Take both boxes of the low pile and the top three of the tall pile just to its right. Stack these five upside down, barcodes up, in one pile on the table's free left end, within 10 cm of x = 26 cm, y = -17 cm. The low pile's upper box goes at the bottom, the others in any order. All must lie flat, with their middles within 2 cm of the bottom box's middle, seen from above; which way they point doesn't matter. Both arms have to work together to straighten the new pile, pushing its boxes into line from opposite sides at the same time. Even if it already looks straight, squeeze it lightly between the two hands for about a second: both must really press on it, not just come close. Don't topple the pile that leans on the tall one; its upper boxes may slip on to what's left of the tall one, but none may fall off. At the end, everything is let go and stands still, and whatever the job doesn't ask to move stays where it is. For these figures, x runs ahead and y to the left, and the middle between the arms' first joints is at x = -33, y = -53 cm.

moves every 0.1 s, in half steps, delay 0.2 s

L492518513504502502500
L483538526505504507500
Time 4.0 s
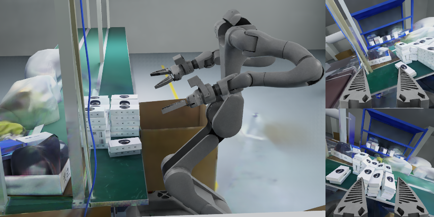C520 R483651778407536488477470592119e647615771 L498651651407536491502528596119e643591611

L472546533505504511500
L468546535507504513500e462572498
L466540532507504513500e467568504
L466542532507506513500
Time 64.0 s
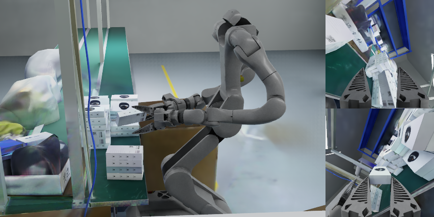C520 R473684727414502450478588541077e623642781 L462673682407517533498408539119e620636626

R502470468463490490490 L520504555537486512500
R501474470463492490490 L517506548533488510500e513530582
R501476470463492488490 L513506542529488507500
R501478476469492491490 L493504527518492504500
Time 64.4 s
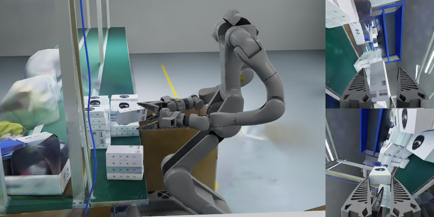C520 R474679720417495444486598512077e621643779 L467672696404499528505401511119e623643641

R500480480477494493490 L473506511506496501500
R499486488488496497490 L457498503
R499492494 L459500508
R498496500 L463502508
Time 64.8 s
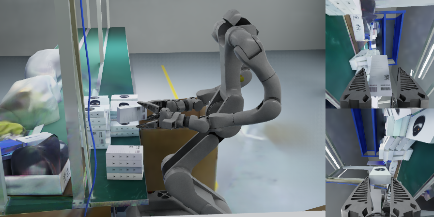C520 R475676716419490442491600495077e619645778 L463672700403494524507400503119e621647649

R498496500 L471504509
R498496500 L479504506
R498496498 L483504504
L485504504
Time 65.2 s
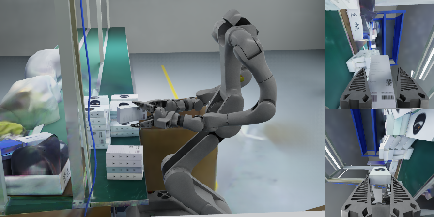C520 R475676716419490442492600495077e618645778 L458672701403494524507400503119e616649650

L487504507
L487506505
L489506505
L489506505
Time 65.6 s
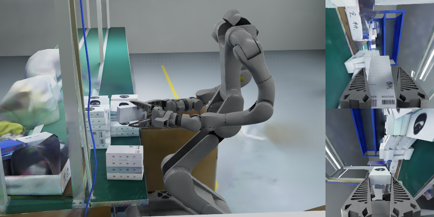C520 R474676716419490442491600495077e618645778 L455672701403494524507400503119e614650651

L489506507
L493506505
L498506504
L500506504
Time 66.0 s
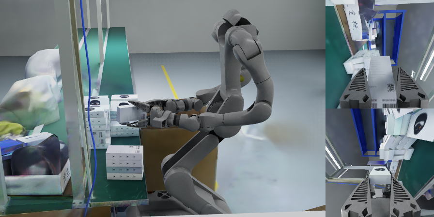C520 R474676716419490442491600495077e618645778 L453671702403494524507400503119e613651651

L500506504
L500504502
hold
hold
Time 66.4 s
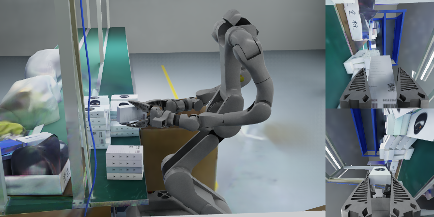C520 R474676716419490442491600495077e618645778 L453672702403495524506400503119e612651651

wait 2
L500500500500500500460
L500500500500500500460
L500500500500500500460
L500498500500500500460
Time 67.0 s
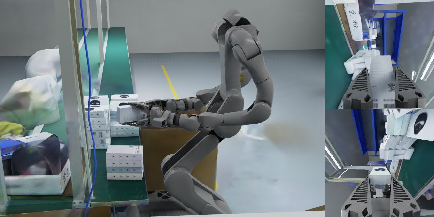C520 R474676716419490442491599495077e618645778 L453672702403495524506400503094e612651651

L500498500500500500460
L500498500500500500460
hold
hold
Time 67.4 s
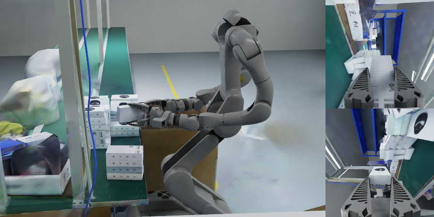C520 R474676716419490442491599495077e618645778 L453672702403495524506400503093e612651651

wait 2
R500502500500500500540
R500502500500500500540
R500500500500500500539
R500500500500500500513
R502500500500500500505
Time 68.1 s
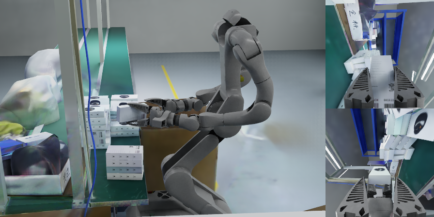C520 R474676716419490442491599495115e618645778 L453672702403495524506400503093e612651651

hold
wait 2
R513502509 L495502475492502497490
R524504519 L487502450483504494490
R518504516 L487500438473508491490
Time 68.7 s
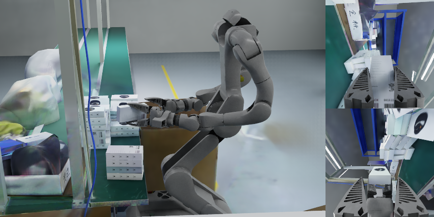C520 R475676716419490442491599495119e619645779 L453673701403496525505400505093e612650649

R509502507 L490496443467512490490
R499504494498498498500 L494496445465512490490
R492508483498496496500 L498496449465510490490
R482516462499490490500 L497498451465510488490
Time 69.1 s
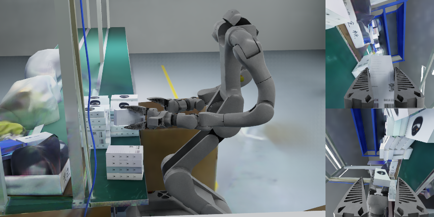C520 R477676718420490441491600495119e619644779 L451673688405509530499404527093e612646637

R476518447500484486500 L497498451465512488490
R472518441500482486500 L497496451465512490490
R471518436500482486500 L497496451465512490490
R471518436498482486500 L495498451465512488490
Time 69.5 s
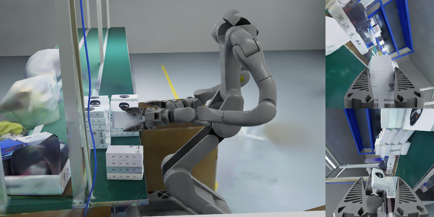C520 R474681709424497435501600495119e613647779 L450674678409525532494413550093e609639624

R469518436498484486500 L495496451463512488490
R469518436500484486500 L495494451463512490490
R469516436499482488500 L495494451465510490490e468460458
R469516438497482488500 L496496447465510488490e466458462
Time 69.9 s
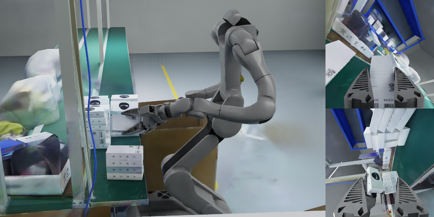C520 R469686696433505426513599495119e601652777 L450674668414540531492429570093e604630613

R469516438498482486500e421514471 L494494449465510488490
R469516436500482486500e419508467 L494494447463512490490
R467512438498484486500 L492492445463512490490
R468518440497488490500 L492494441463510490490
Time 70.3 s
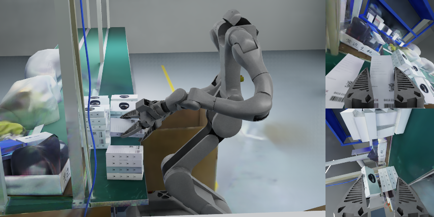C520 R464691683443511418524597497119e587654773 L450675659420555525492449586093e597621606

R473522439499490492500 L492494441463510490490
R476530441500494496500 L494500441465510488490
R480530447 L492502443467508490490
R483520470 L492498459478504496490
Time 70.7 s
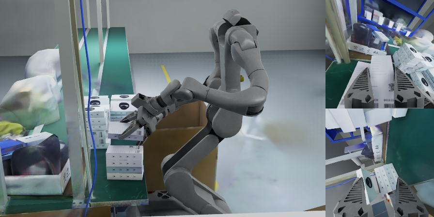C520 R460696673450514415530595498119e576655768 L450676649426565517496470595093e590613601

R485516476 L494502463480504496490
R487518474 L498514460481504494490
R487518474 L496510459480504496490
R486512480 L496506465484502498490
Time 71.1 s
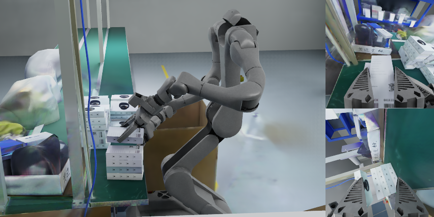C520 R458702665450514414530595498119e569653764 L450678642431572509500487599093e584607598

R489506489 L496504477490500499490
R493504491 L498506482492500499490
R495504493 L498508484494500499490
R495504493 L498508484494500497490
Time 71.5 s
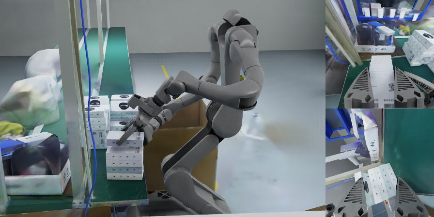C520 R456704662450514414530595498119e566653762 L450680638432573505501495600093e582605598

R494502495 L497508488
R494502495 L495504487496500500490
R494502495 L497506488
R494502495 L497506490496500500490
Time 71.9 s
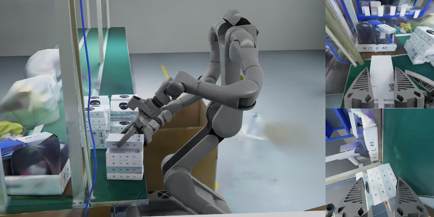C520 R456705661450514414530595498119e565652761 L450682636433574503502498600093e581605598

R494500495 L497506490
R496500498 L497500492
L497498492
L497498494
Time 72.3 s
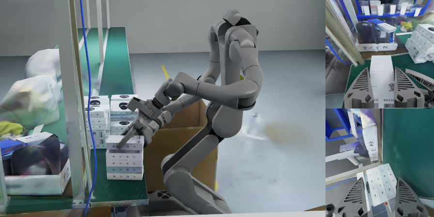C520 R456705660450514414530595498119e564652761 L451683636434575502502499600093e581605598

R496498502 L497498494
R496498502 L497498494
L497498494
L498498496
hold
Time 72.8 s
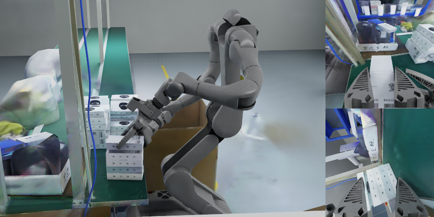C520 R456705660450514414530595498119e564652761 L450683635433575502502499600093e581605598

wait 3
L500506500
L500512500
L500514502
L500508504
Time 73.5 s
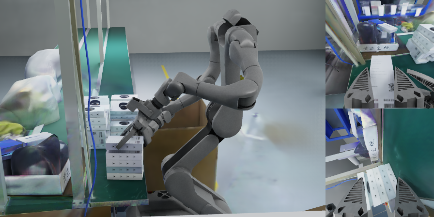C520 R455705660450514414530595498119e564652761 L450684634433575501502500600093e581605598

L500508504
L500510504
L500512504
L500510504
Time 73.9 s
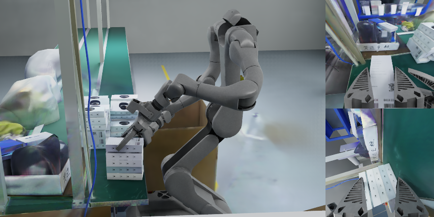C520 R455705660450514414530595498119e564652761 L450686634433575501502500600093e581606598

L499506506
L499504506
L500502504
hold
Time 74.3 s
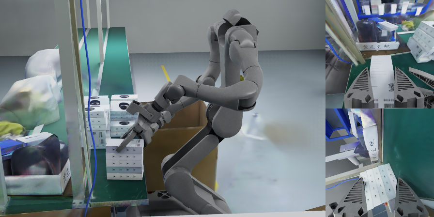C520 R455705660450514414530595498119e564652761 L450687634433575501502500600093e581606598

L500502504
L500500504
hold
L500502502500500500528
L500502502500500500528
L500500502500500500526
L498498500500500502505
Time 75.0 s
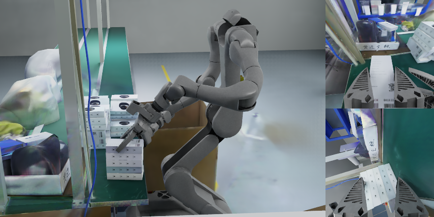C520 R455705660450514414530595498119e564652761 L450687635433575501502500600104e581606598

hold
hold
hold
L500478500508496501500
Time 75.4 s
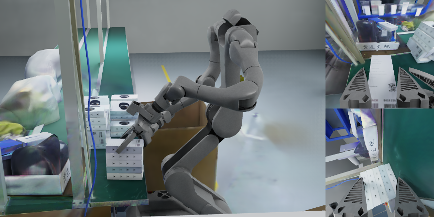C520 R455705660450514414530595498119e564652761 L450687635433574501502500600119e581606598

L500458500518492502500
L505462492528488501500
L509474487534486502500
L515498475538484500500
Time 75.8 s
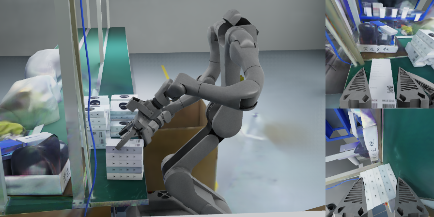C520 R455705660450514414530595498119e564652761 L449679635431572507497488599119e585605598

L519518472538482500500
L522524468538482500500
L521524470540482500500
L518522468540482500500
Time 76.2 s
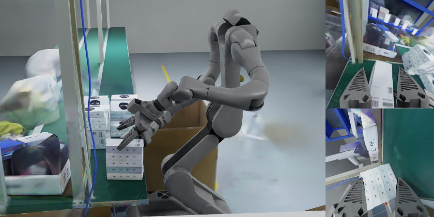C520 R455705660450514414530595498119e564652761 L450677629428567517487463592119e593607598

L516520468540482500500
L514516465538482500500
L514514465538482502500
L516514468538484502500
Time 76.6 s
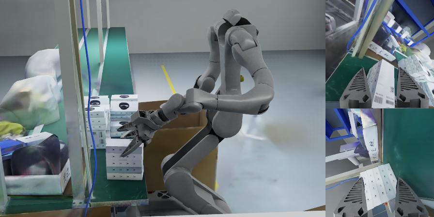C520 R455705660450514414530595498119e564652761 L452679622424560525478440577119e599611600

L518516468540484500500
L513524475540484502500
L508532483538482502500
R501500492 L504544496538482502500
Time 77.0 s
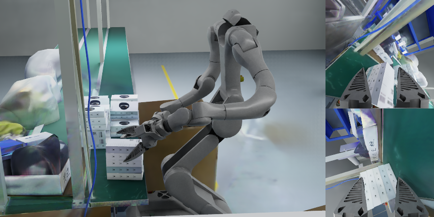C520 R455705660450514414530595498119e564652761 L454681616420550531472421555119e602616603

R500500486 L502548504540482502500
R501498470 L500550504540482504500
R503498458 L498548502538482504500
R501496452 L498550502538482504500
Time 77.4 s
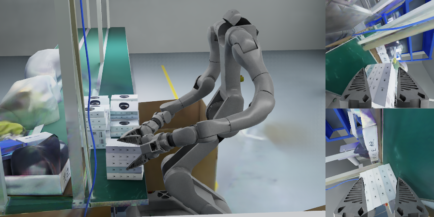C520 R455705659450514415530595498119e563651760 L455689616416542534469411532119e602622606

R499496452 L498548504538484504500
R500496468 L500528504524490501500
R500496480 L499520510512494501500
R502498486 L500524516506498501500
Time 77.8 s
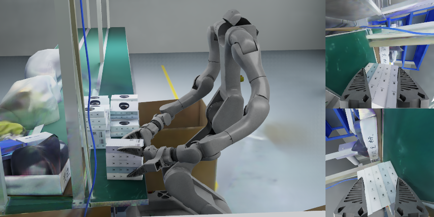C520 R455705650450514415530595498119e561650755 L455699617411531533469405505119e599630611

R504498486 L502530516506498499500
R503500488 L499520508
R504500486 L501512510
R504498484e492500503 L501506510
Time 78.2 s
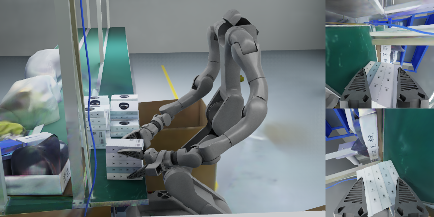C520 R455705649450514415530595498119e560649754 L455702620411530533469405501119e597632613

R504498482e492500503 L501504512
R497502492 L503504510
R497500492 L503504508
R501496488 L503504508
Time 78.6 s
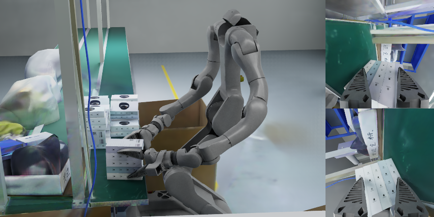C520 R455705646450514415530595499119e560649754 L455703622410529533469405501119e598633614

R502496486 L503504508
R504498486 L503504510
R503498488 L503504510
R507498491 L503504510
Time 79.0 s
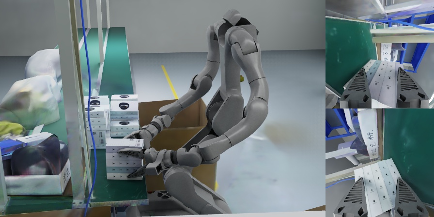C520 R454705645449514415530595498119e559648753 L455703622410529532469405501119e599633615

R507498491 L505504511
R509498491 L505504511
R509498491 L505504511
R509498491 L503504510
R509498491 L503504510
R509498491 L505504511
R509498491 L505504511
R509498491 L503504510
R509498491 L503504510
R509498491 L505504511
R509498491 L505504511
R509498491 L503504510
R509498491 L503504510
R509498491 L505504511
R509498491 L505504511
R509498491 L503504510
R509498491 L503504510
R509498491 L505504511
R511492511 L507498491
R512484534 L507490473
R522466555 L526464461
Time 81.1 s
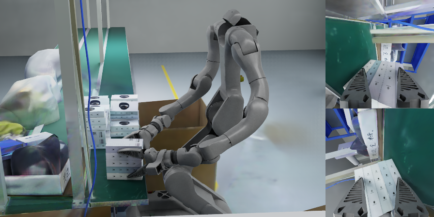C520 R454705645449514415530595498120e560649754 L455703622410530532469405501119e600633614

R535452564 L544440463
R540452553 L554452484
R538462540 L551466498
R524482519 L532486504
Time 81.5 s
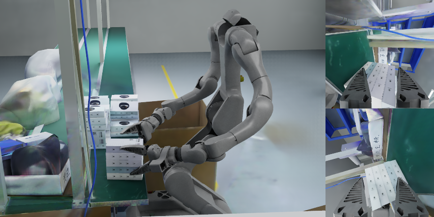C520 R457695657449514415529596498120e569652760 L461693615410529532470405501119e605629612

R513498506 L515500506
R508504499 L506504505
R508502499 L504500502
R508502499
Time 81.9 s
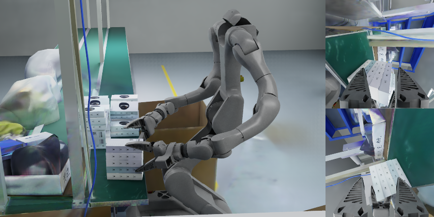C520 R459692659450514415530596498120e574654763 L464691615410530533469405501119e610627611

R504502498
hold
hold
hold
